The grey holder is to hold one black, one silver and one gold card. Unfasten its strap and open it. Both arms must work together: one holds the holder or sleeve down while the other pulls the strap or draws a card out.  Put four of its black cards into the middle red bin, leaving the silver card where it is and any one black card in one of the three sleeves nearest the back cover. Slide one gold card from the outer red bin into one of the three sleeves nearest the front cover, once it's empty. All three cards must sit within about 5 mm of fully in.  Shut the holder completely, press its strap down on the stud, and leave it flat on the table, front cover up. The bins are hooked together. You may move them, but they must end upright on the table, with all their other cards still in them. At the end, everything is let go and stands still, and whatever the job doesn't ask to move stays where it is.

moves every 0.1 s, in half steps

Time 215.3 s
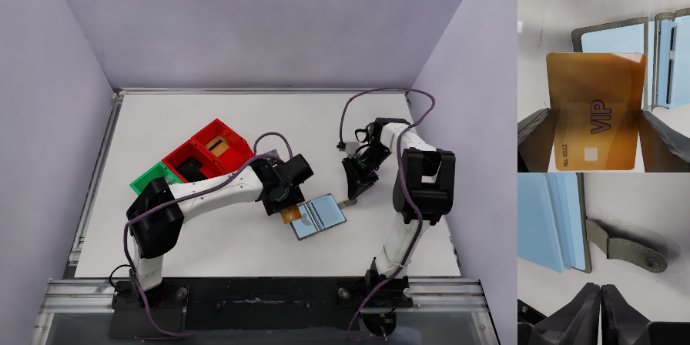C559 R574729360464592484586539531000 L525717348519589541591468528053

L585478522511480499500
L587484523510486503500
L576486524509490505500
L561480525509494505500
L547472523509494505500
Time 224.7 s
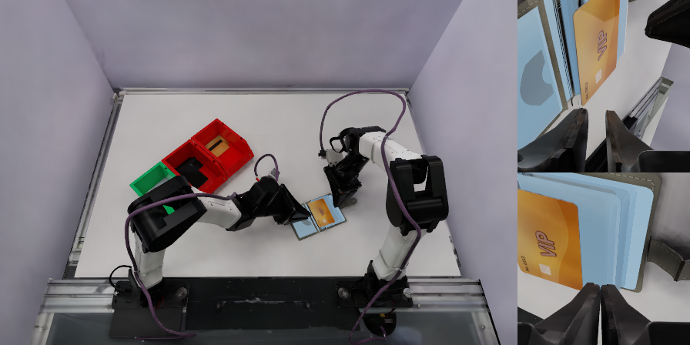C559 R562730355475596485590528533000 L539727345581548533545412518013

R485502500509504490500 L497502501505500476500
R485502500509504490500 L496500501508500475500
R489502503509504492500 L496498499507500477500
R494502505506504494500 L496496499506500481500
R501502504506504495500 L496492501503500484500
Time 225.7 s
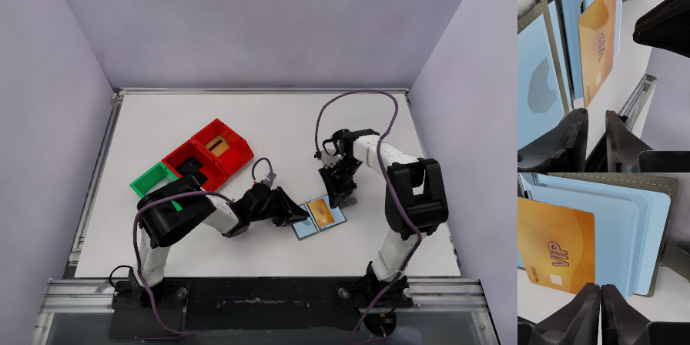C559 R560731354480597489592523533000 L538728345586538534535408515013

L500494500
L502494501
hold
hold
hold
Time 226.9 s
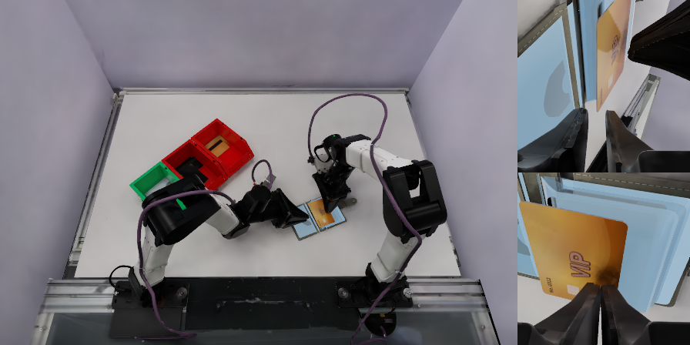C559 R556733351483598489591520535000 L538731345586539534536408516013

R498512506 L515504507
R500512506 L519496508504498495500
R501514504 L522492509504498493500
R501518504 L526488510506498494500
R501516503 L526486512506498494500
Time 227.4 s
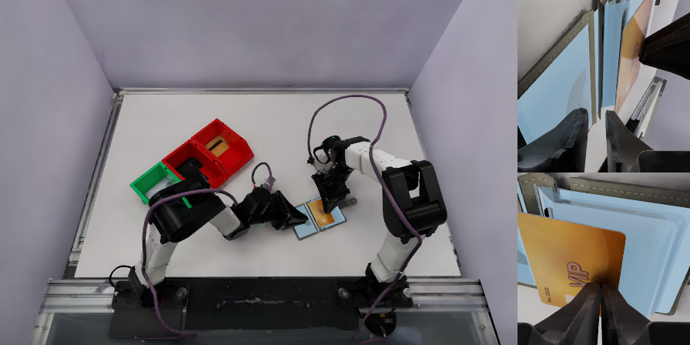C559 R556734352483598491592519535000 L538734345585539534536408517013

R501514503 L524484512506498494500
R502514501 L520486510506498495500
R502514501 L518484510506498495500
R502514501 L518484510
R502514501 L516486509
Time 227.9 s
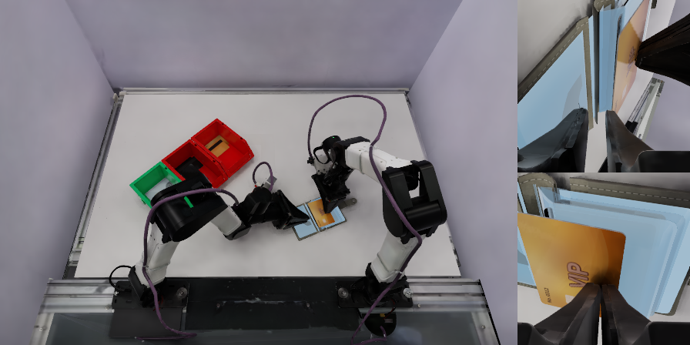C559 R556734352483598491592519535000 L539734346586538534535408516013

R502514501 L515486507
R502514501 L511488504
R502514501 L508492500
R502514501 L504494499
R502512501
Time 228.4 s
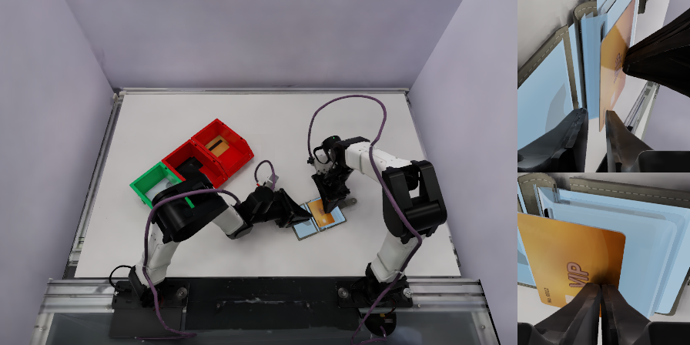C559 R556734352483598491592519535000 L541732347586537535533407515013

R502512501
R502514501
R502512501
R502512501 L504500501
R502512501 L508504502
R502514501 L513504504
R502512501 L515504505
R502512501 L515504505
R502514501 L515506505
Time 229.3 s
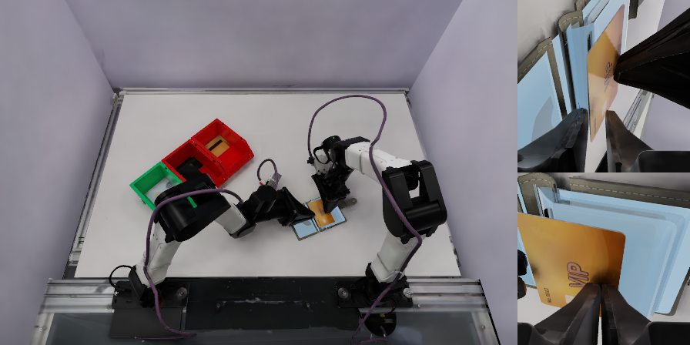C559 R556734352483598491592519535000 L544732348587535536532406514013

R502512501 L510508503
R502512501 L503512499
R500512500 L503512499
R500514500 L503512499
R500514500 L503512499
R500512500 L503512499
R500512500 L503510499
R500512500 L500510500
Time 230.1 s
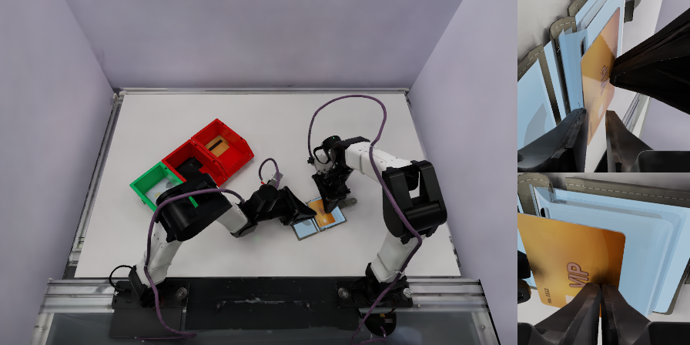C559 R556734352484598491592518535000 L545732348587535536532406514013

R498512499 L499510497
R498512499 L499510497
R496512499 L498510499
R496512499 L498510499
R496512499 L496510499
R496512499 L496510499
R496512499 L496508499
R496512499 L494514498
R496512499 L494518498
R496512499 L494518498
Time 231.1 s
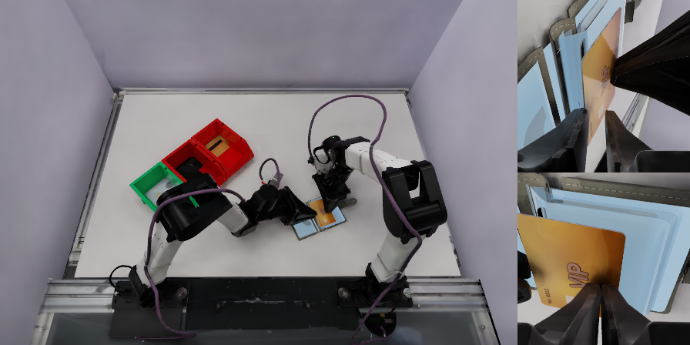C559 R556734352484598492592518535000 L545732349587535536532406515013

R496512499 L494516498
R494512498 L494508498
R494512498 L496496499
R494512498 L494496498
R494512498 L494496498
R496512499 L494496498
R494512498 L496496499
R494512498 L496496499
R494512498 L494496498
R496512499 L496496499
R494512498 L496496499
R494512498 L496496499
R494512498 L500496500
R496512499 L504494501
R496512499 L504494501
R494512498 L504494501
R494512498 L504494501
R494512498 L504494501
R494512498 L503494503
R494512498 L503494503
R496512499 L503494503
R494512498 L504494501
R494512498 L504494501
R496512499 L504494501
R496512499 L503494503
R494512498 L503494503
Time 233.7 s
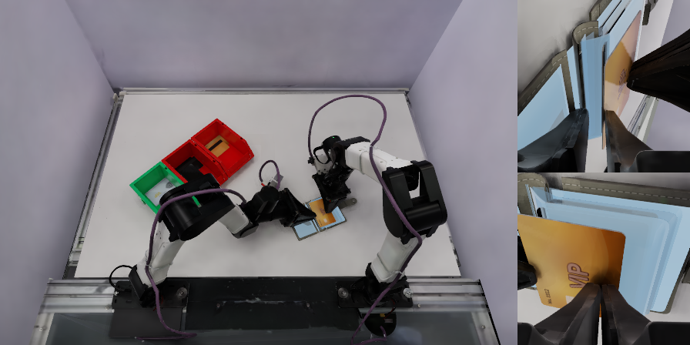C559 R556734352484598492592518535000 L545735348586537536534407515012

R494512498 L503494503
R496512499 L504494501
R496512499 L503494503
R496512499 L503494503
R494512498 L505492504
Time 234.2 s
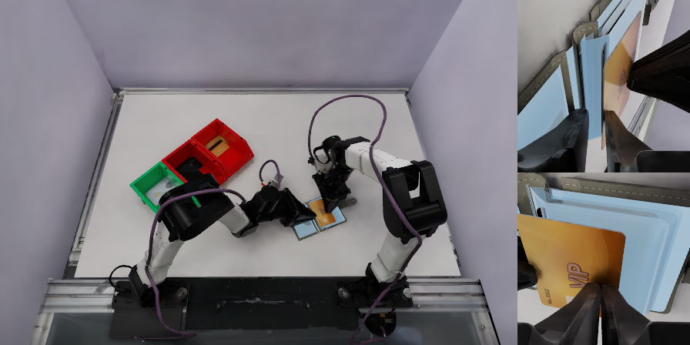C559 R556734352484598492592518535000 L545735348586538536534407515012

R494512498 L506490502
R496512499 L504490501
R496512499 L503490503
R496512499 L501490503
R494512498 L501490503
R494512498 L502490501
R496512499 L504490501
R496512499 L504490501
R496512499 L501490503
R494512498 L501492503
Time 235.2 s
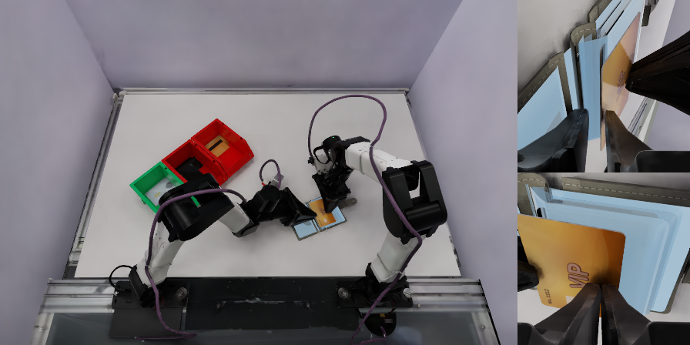C559 R556734352484598492592518535000 L545734349585538535535407515012

R494512498 L501492503
R496512499 L502494501
R496512499 L502496501
R496512499 L502496501
R494512498 L502496501
R496512499 L502496501
R496512499 L502496501
R494512498
R496512499
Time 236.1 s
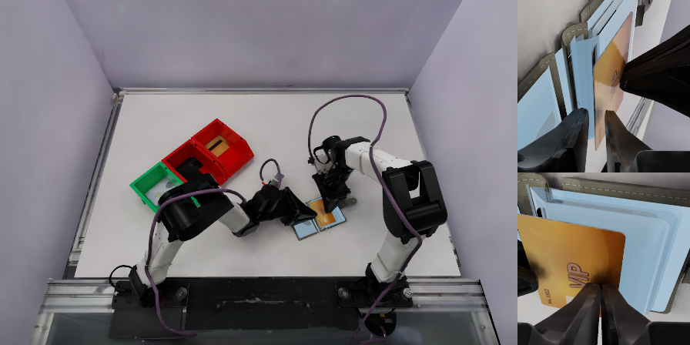C559 R556734352484598492592518535000 L545733349586537536534407515012

R496512499
R494512498
R496512499
R496512499
R496512499 L500502500497500501495
R496512499 L500502500497500501495
R496512499 L500502500497500501495
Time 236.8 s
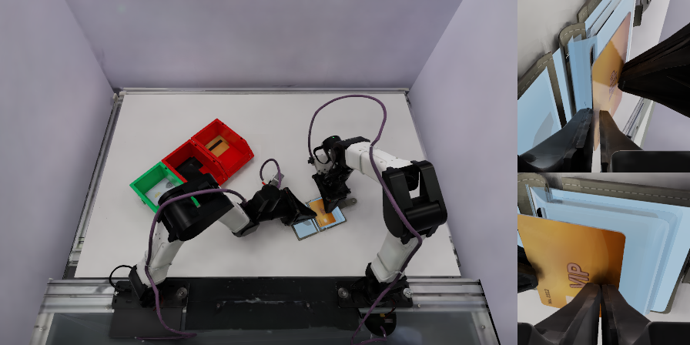C559 R556734352484598492592518535000 L545733349586537536533407515005

R496512499 L500502500497500501495
R496512499
R496512499
R496512499
R494512498
R496512499 L500500500500502500505
R496512499
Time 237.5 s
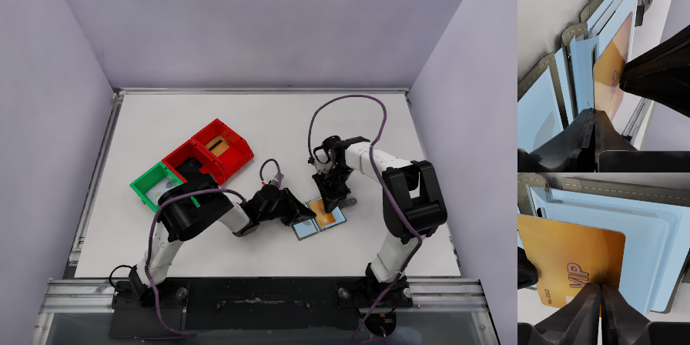C559 R556734352484598492592518535000 L545733349586537536534407515002

R496512499
R494512498 L501500496
R494512498 L501500496
R494512498
R496512499
R496512499
R494512498
R494512498
R496512499
R496512499
R496512499
R496496499
R494480498
R503480503
R512480510
R520480517499500502500 L496490499500496500500
R524480522 L492480500500492500500
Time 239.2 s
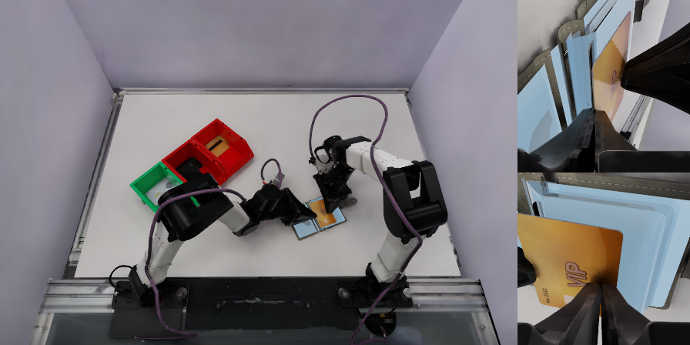C559 R557734352484598491593518534000 L546733348587537534534407515002

R530482526502498501500 L482472497500490500500
R530482524 L472468496499488502500
R522486517 L457482491497488503500
R515488513 L443500487496488507500
R510490509 L434524484493490510500
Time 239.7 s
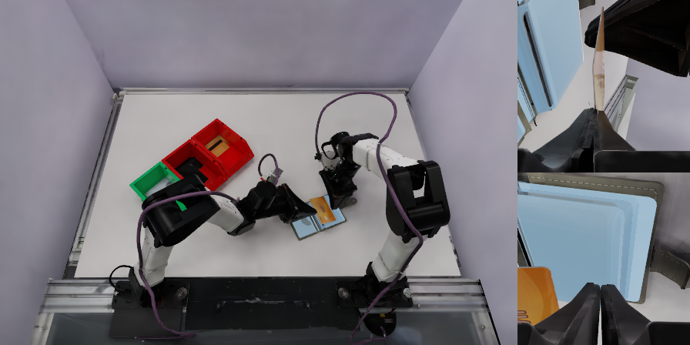C559 R561733354484598493593518533000 L543723346588532535530405512001

R508490509 L431534485493490510500
R508496509 L433532486495490509500
R506504508 L438524491496490507500
R504510501 L449516497499490504500
R503514499 L468516503499492502500
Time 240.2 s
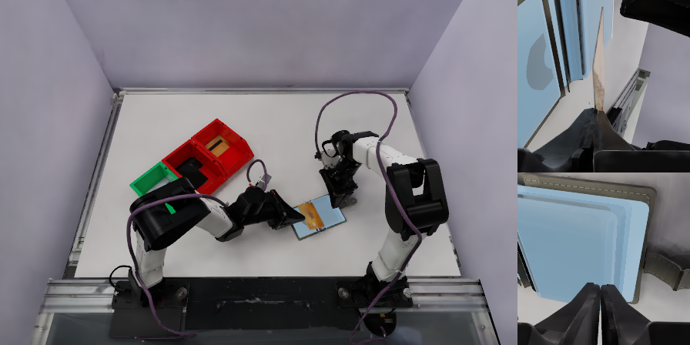C559 R561733355484598492592518534000 L535725343586535536532407515001

R502516501 L481522507499494502500
R502516501 L486526506499494504500
R502518501 L487534508498492506500
R501520498 L491540510498492508500
R501520496 L493544510498492508500
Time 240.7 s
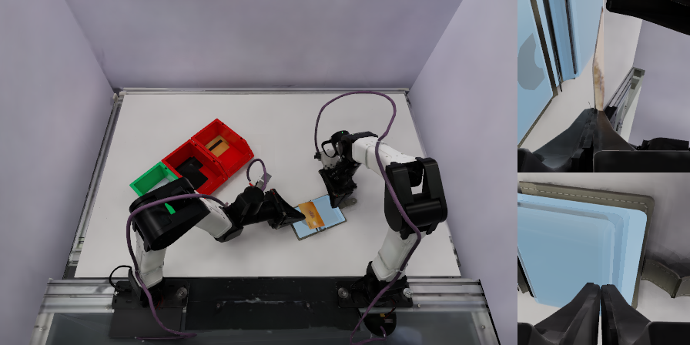C559 R561734356484598492592518535000 L535724343587534536531406514001

R500524494 L493542510496492507500
R499528491 L493534510498492506500
R499524491 L492524512499492504500
R501524490 L494522513499492504500
R501522490 L493524510499492504500
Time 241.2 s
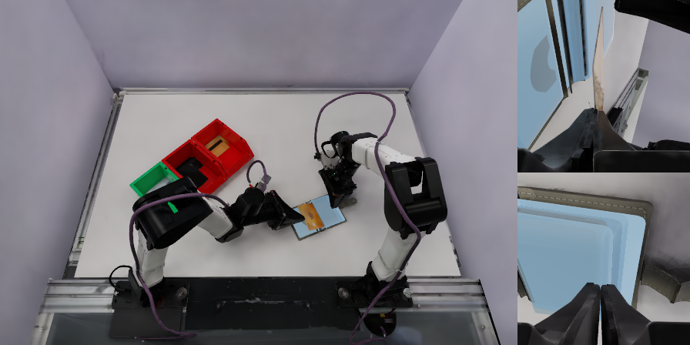C559 R561735356484598493592518535000 L535726343587535535532406514001

R501522490 L493524510498492506500
R499522489 L493524510498492506500
R501522490 L493518508499494504500
R501522490 L494510506
R501520490 L494506505
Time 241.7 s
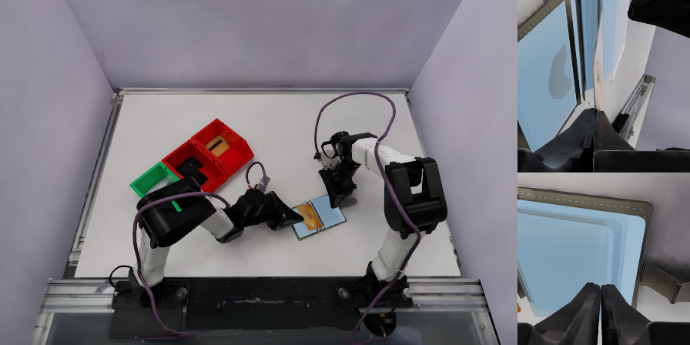C559 R561735356484598493592518535000 L535729344585536537533407515001

R501520490 L497502503
R501520490
R501520490
R501520490 L496502499
R501520490 L496502499
R501520490 L497504497
R501520490 L497504497
R501520490 L499504496
R501520490 L499504496
R501520490 L499504497
R503520490 L503504499
R503520490 L506504500
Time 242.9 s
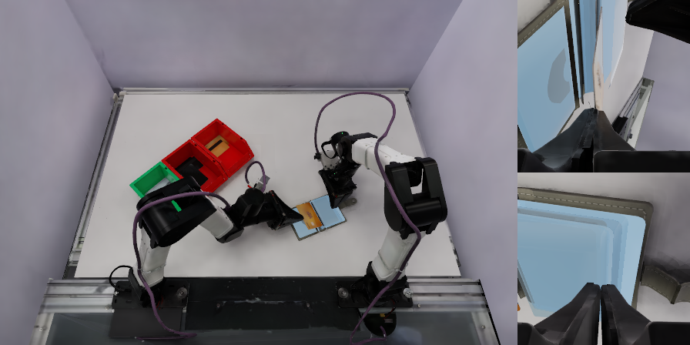C559 R561735356484598493592518535000 L535729345585536538533407516001

R501520490 L510504503501500503500
R501520490 L515502505
R501520490 L519498506
R501520490 L523494507504500501500
R501520490 L522492509
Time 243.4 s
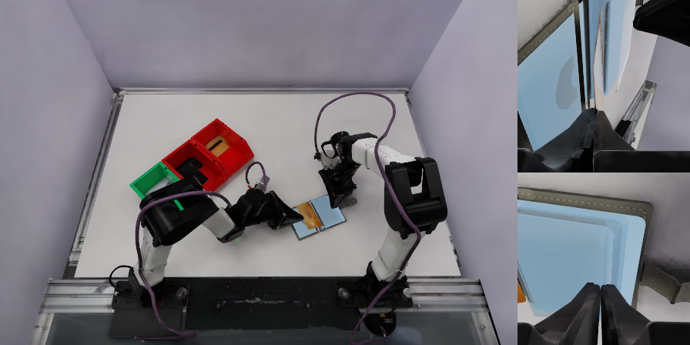C559 R561735356484598493592518535000 L535730346585537538533407516001

R501520490 L519492508
R501520490 L513496504
R501520490 L512498502
R501520490 L512498502
R501520490 L511498499
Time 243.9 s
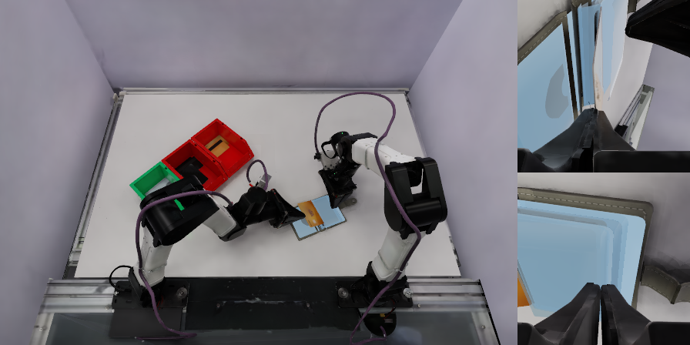C559 R561735356484598493592518535000 L536729347584537539533407516001

R501520490 L507500498
R501520490 L505500497
R503520490 L505500497
R501520490 L503500497
R501520490
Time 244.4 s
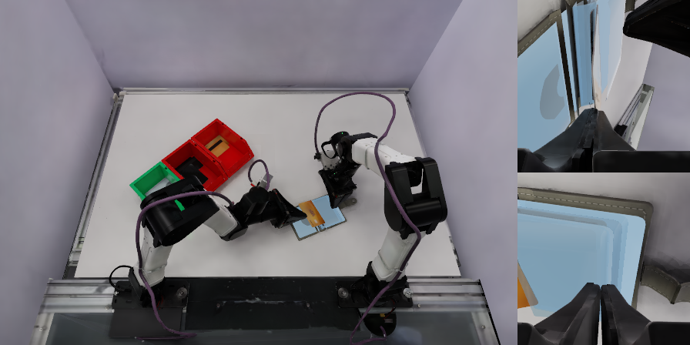C559 R561735356484598493592518535000 L537729346585537539533407515000

R501520490
R501520490
R501520490 L493498496
R501520490 L488496492
R503520490 L484492491502504501500
R503520490 L479488487504508501500
R501520490 L474486483504514501500
R501520490 L468484482503516503500
R501520490 L475488480500516500500
R501520490 L481492488498510499500
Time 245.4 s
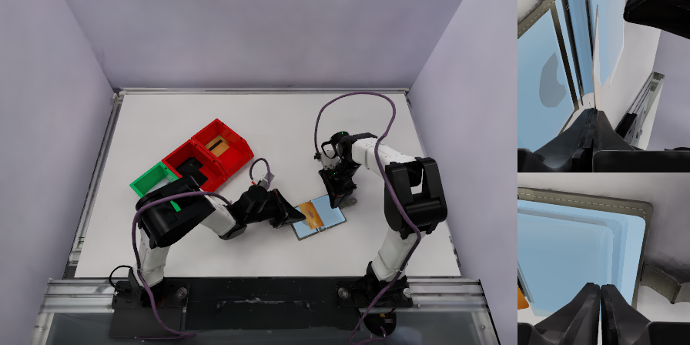C559 R561735356484598493592518535000 L536728345586537535536407510000

R501520490 L488496492497506497500
R501520490 L491498495497504497500
R501520490 L496498499
R501520490 L498502499
R501520490
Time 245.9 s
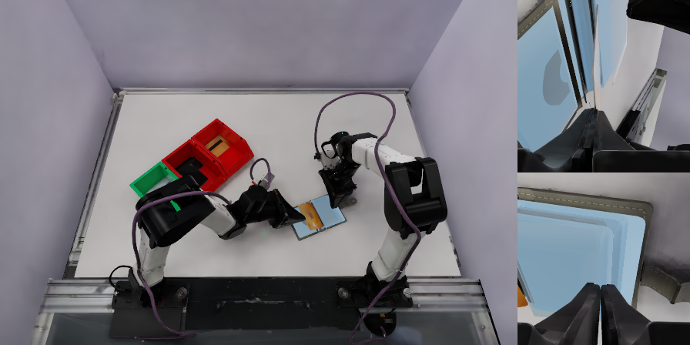C559 R561735356484598493592518535000 L536729344586538534537408509000

R501520490 L498498499497502497500
R501520490 L499492502497502495500
R501520490 L499488502498502493500
R501520490 L499488502498502493500
R501520490 L500488500498502493500
R501520490 L499488502497502495500
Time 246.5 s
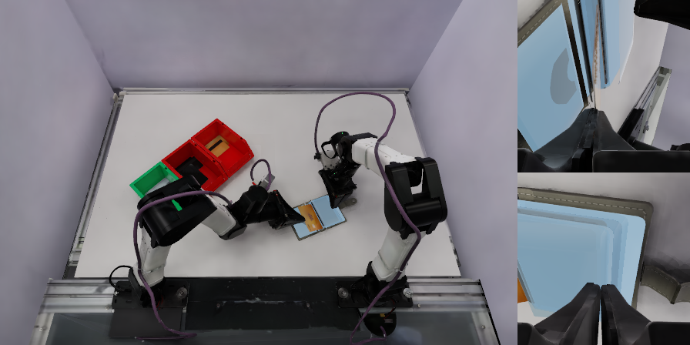C559 R561735356484598493592518535000 L536730344586539533538408509000

R501520490 L499488504
R503520490 L499490504
R503520490 L501490504
R501520490 L501492503
R501520490 L502494501
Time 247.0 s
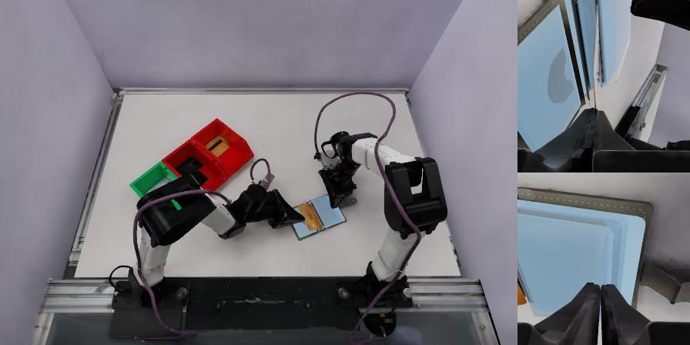C559 R561735356484598493592518535000 L536729344587538532536407510000

R501520490 L501494503
R501520490 L499496502
R501520490
R501520490
R501520490
R501520490 L498494506
R501520490 L497490510
R501520490 L497490510
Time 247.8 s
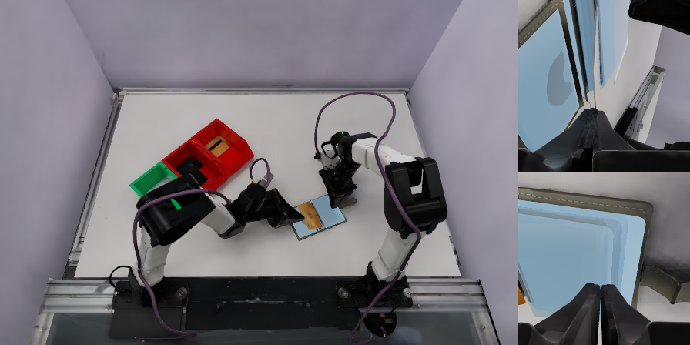C559 R561735356484598493592518535000 L535729345587537532536407511000

R501520490 L498490506
R501520490 L502492501
R501520490 L503492497
R501520490 L503492497
R501520490 L503492499
R503520490 L501494498
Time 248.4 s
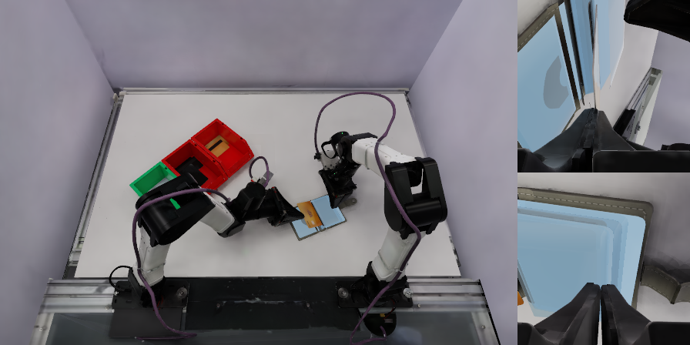C559 R561735356484598493592518535000 L535728346587537533535407511000

R503520490 L501496496
R501520490 L499502496
R501520490 L499504497
R501520490 L499506497
R501520490 L501504498
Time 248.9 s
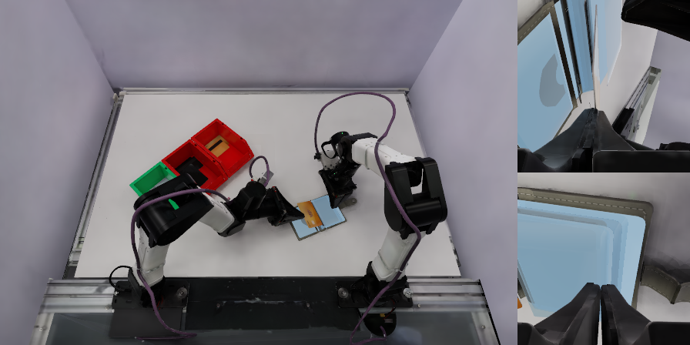C559 R561735356484598493592518535000 L535728346587537532536407511000

R501520490
R501520490
R501520490 L506502500
R501520490 L510504503
R501520490 L515504505
R501520490 L517510507
R501520490 L511516505
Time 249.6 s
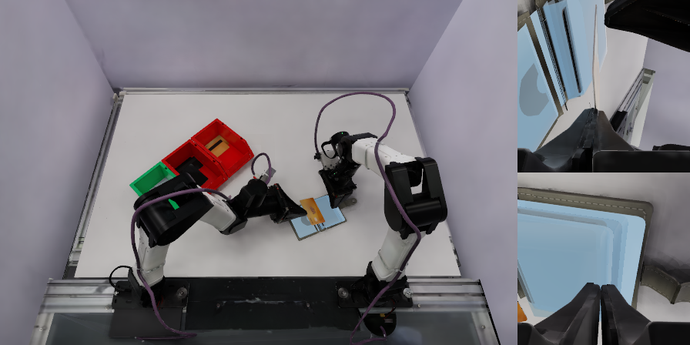C559 R561735356484598493592518535000 L538725347588534533533406509000

R501520490 L504524501
R501520490 L499532496496498505500
R503520490 L497534495496498507500
R501520490 L497532495496498507500
R501520490 L497532495496498505500
